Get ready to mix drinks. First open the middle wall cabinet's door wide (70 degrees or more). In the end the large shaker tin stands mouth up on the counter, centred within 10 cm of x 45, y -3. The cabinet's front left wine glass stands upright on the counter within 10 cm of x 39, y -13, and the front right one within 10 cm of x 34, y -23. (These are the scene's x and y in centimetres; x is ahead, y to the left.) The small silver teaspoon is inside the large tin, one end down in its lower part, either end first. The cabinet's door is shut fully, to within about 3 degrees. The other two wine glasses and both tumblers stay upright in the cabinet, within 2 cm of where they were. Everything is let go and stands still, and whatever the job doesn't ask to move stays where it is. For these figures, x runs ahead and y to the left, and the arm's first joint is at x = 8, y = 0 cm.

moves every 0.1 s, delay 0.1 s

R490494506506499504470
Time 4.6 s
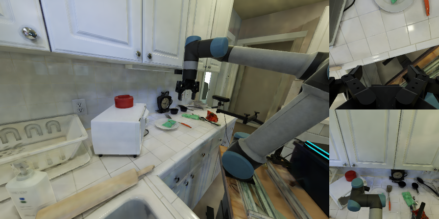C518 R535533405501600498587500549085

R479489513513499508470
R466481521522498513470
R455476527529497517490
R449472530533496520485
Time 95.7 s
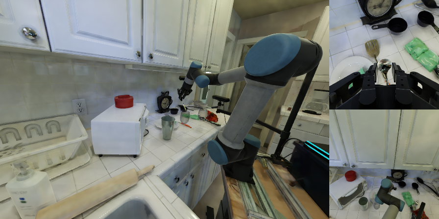C518 R538546486482586547592499538027

R448471424515505506490
R450474421515504507490
R455478417515503507490
R459482414516502507490
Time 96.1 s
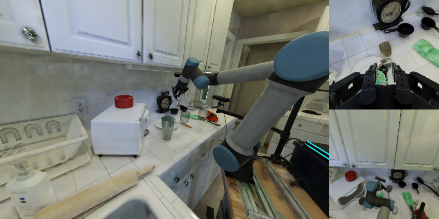C518 R526539468480579558594499534027

R465487413516501507490
R470491412516500506490
R475495417514500506490
R479497421513499505490
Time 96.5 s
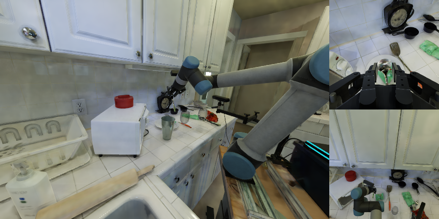C518 R517536448477569568595499532027

R484499431511499505490
R487499439510498504490
R490500452508499503490
R492500462507499502490
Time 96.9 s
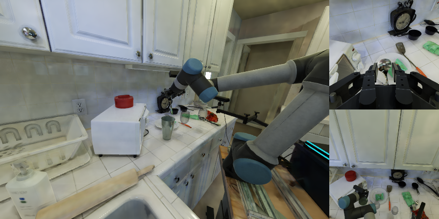C518 R512535430474561575594500533027

R494501474505499501490
R496501484503499501490
R497501491
R498501495
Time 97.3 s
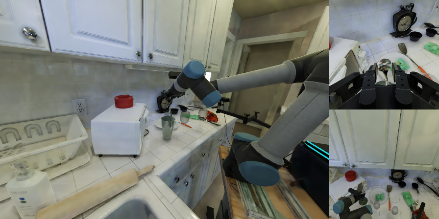C518 R511535423473558577594500533027

R499500497
hold
hold
hold
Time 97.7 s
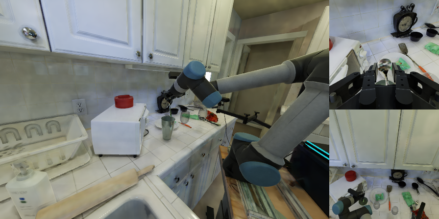C518 R511535422472557577594500534027

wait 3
R500510501
R500519501
R500535501
R500547502
R500557502
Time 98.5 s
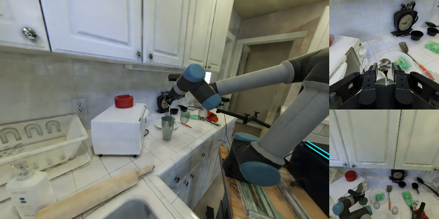C518 R511539422472557577594500534027

R500563502
R500563502
R500562502
R500555502
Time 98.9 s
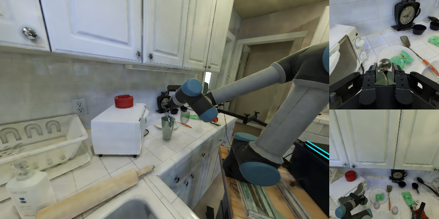C518 R510553422472557577594500534027

R500548502
R500537502
R501528501
R501519501
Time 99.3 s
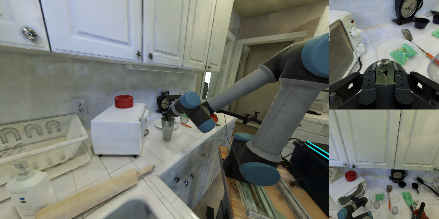C518 R510565423472557577594500534027

R500511501
R500506501
R500503501
hold
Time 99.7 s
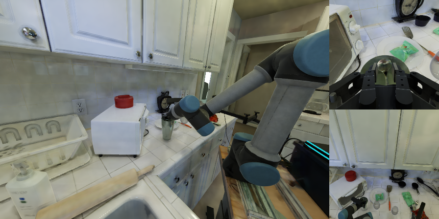C518 R510569423472557577594500534027

hold
hold
hold
R500500500500500500514
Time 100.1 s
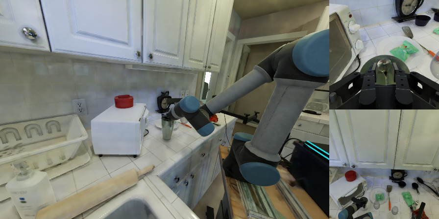C518 R510569423472557577594500534027

R500499500500500500511
R500499500500500500511
R500499499500500500511
R502492495500500500507
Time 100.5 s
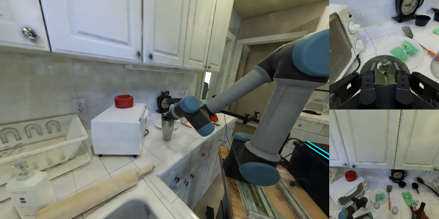C518 R511569423472557577594500534035

R503486491
R505476485
R506468480
R508461475500500500540
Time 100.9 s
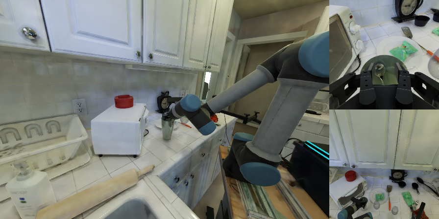C518 R511567421472557577594500534038

R509457472500500500540
R510453470500500500540
R510450468500500500540
R510452470500500501532
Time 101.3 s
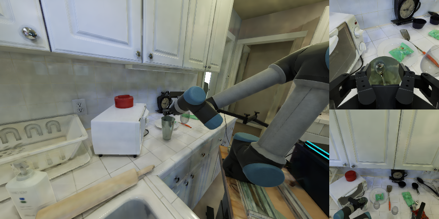C518 R513557415473558577594499534061

R510454471501500501517
R508461476501500501507
R507467480501500501507
R504477486
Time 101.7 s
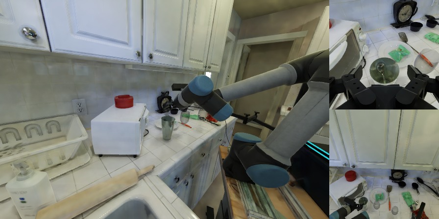C518 R516547408473558577594500534085

R503484491
R501490495
R500494497
R500496498
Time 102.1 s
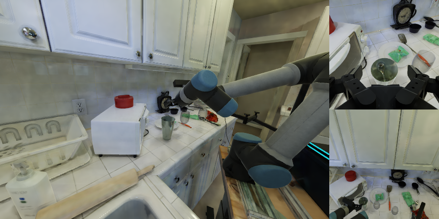C518 R517543406473557577594500534085

R500496499
R500497499
R500498500
hold
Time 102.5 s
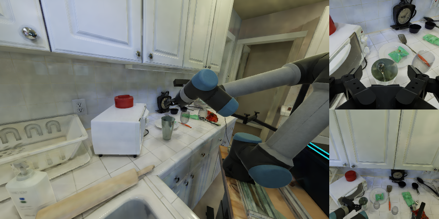C518 R517543405472557577594500534085

hold
hold
hold
hold
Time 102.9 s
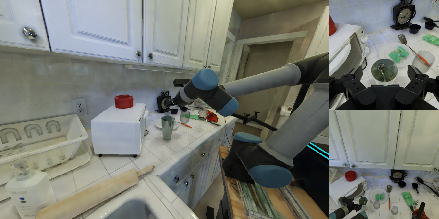C518 R517542405472557577594500534085

hold
hold
hold
hold
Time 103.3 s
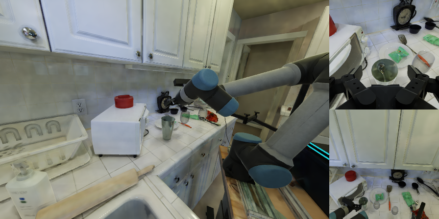C518 R517542405472557577594500534085

hold
hold
hold
hold
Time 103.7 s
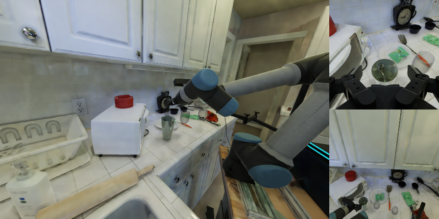C518 R517542406472557577594500534085

done
